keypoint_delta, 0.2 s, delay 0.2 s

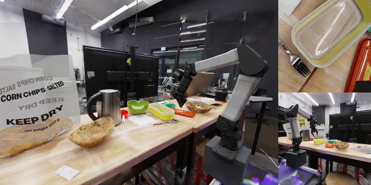R 298 198 713, -22 91 36, 30 -29 91, 38. Camera 327, 0 17 99, 100 -3 0

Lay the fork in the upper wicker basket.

R410535473527509466464506476
